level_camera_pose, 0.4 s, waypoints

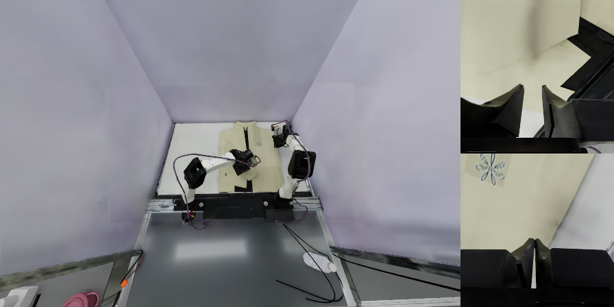R 356 864 584, -15 86 48, 94 -4 35, 0. L 53 873 361, 23 97 8, 40 -2 -92, 26. Camera 959, -1 86 51, 100 1 0
R589716396485586548594496535000 L513718340523597508540498408026

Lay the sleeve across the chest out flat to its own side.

R593698378467563570590500543000 L529721350528596508527500404026
